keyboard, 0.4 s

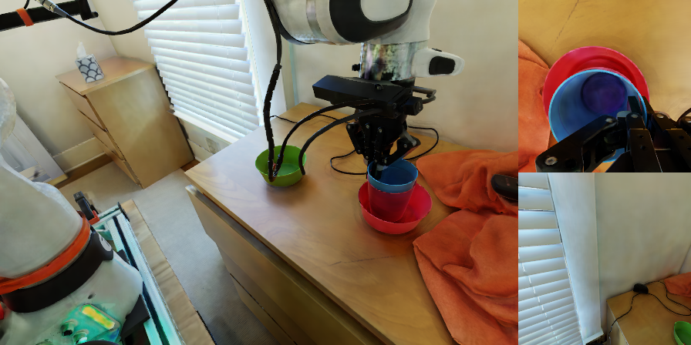R 150 343 392, -10 98 -16, -54 9 84, 6. Camera 422, -11 61 79, 98 18 0

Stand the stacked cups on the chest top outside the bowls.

> r48 x6
